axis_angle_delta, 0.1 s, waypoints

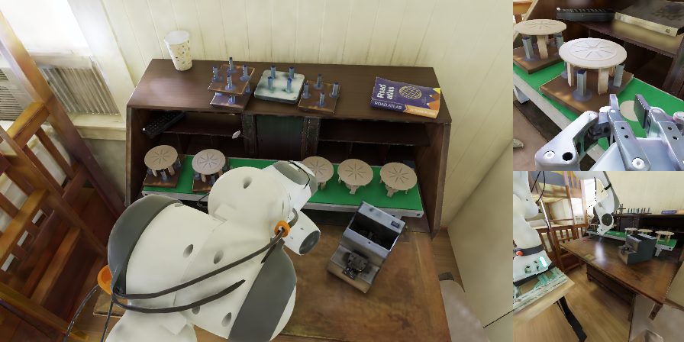R 617 -151 140, 82 49 -30, 52 -85 3, 25. Camera -18 -202 947, 64 -1 -77, -6 -100 -4

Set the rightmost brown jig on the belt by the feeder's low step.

position: 1.5 0.3 0.4; rotation: 0.82 -0.56 -0.13 3.8; gripper: 2.5
